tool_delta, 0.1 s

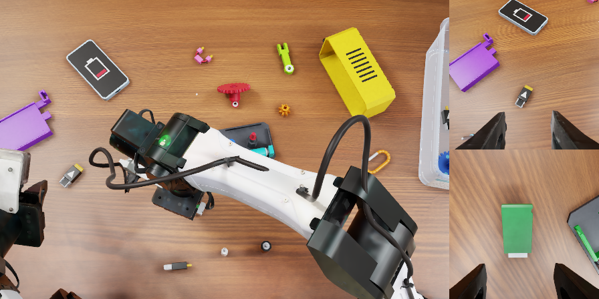R -51 828 195, -2 100 1, 40 -1 92, 48. L -274 718 178, 9 68 72, 99 1 -13, 31. Camera 906, 1 95 31, 100 -1 0

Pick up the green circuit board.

R496498512501497500499 L495498501500496498500
